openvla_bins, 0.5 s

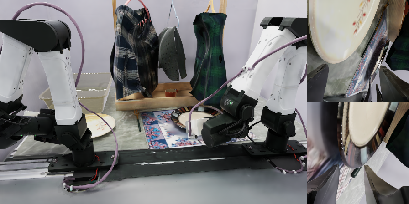R 234 92 779, -21 13 97, -13 -99 10, 31. L -286 91 750, 32 11 94, 15 -99 6, 59. Camera 439, 0 -92 -39

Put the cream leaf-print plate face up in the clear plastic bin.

121 128 153 128 128 126 89 134 125 151 160 131 117 170
